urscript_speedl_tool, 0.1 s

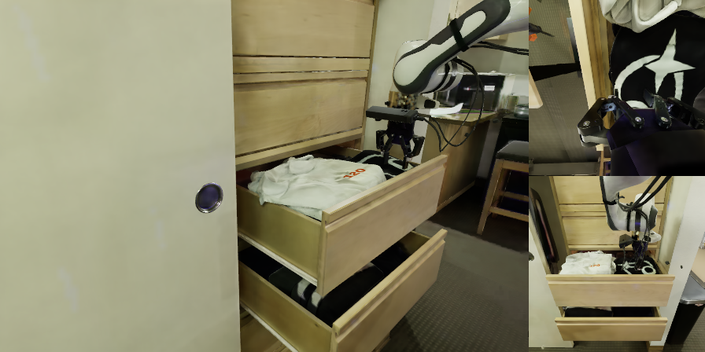R 401 294 908, -2 100 -3, -64 1 77, 59. Camera 737, 0 35 94, 100 0 0

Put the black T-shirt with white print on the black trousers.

speedl(in_tool([0.001, 0.001, 0.015, 0.00, 0.00, 0.00]), a=5)
rq_move(82)
